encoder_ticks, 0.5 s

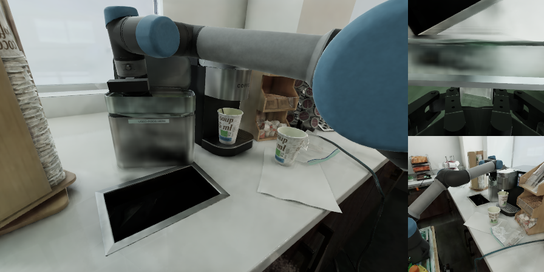R joints -164 -30 25 -87 -96 -139, 807 337 116, 7 -10 -99, 43 90 -6, 37. Camera 267 489 332, 73 -53 -42, -57 -82 5
178,1707,2330,1057,951,464,37

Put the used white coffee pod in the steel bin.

177,1707,2329,1057,951,464,52
